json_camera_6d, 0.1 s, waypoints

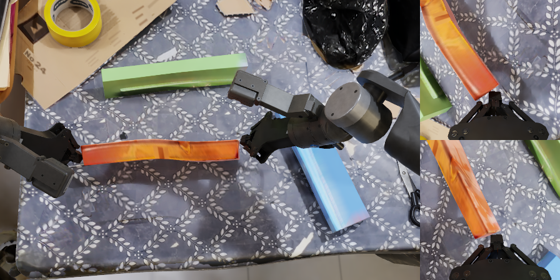R 63 3 862, -54 14 83, 35 -86 37, 0. L -228 29 828, 51 22 83, -51 85 8, 0. Camera 883, 8 -32 -94
{"right": {"position": [0.063, 0.003, 0.862], "rotation": [-0.764, -0.494, -0.415, 0.354, -0.859, 0.370], "gripper": 0.000}, "left": {"position": [-0.228, 0.029, 0.828], "rotation": [0.692, 0.469, -0.548, -0.513, 0.854, 0.084], "gripper": 0.000}}

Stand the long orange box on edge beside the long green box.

{"right": {"position": [0.064, -0.022, 0.869], "rotation": [-0.751, -0.396, -0.527, 0.336, -0.918, 0.211], "gripper": 0.000}, "left": {"position": [-0.213, 0.003, 0.833], "rotation": [0.606, 0.643, -0.468, -0.603, 0.755, 0.257], "gripper": 0.000}}
